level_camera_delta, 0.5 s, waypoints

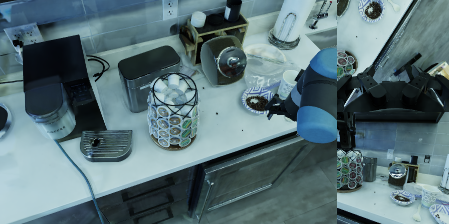R 348 690 449, 2 99 11, 80 5 -59, 85. Camera 982, 0 81 58, 100 0 0

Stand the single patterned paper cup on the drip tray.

R587577680545487487500
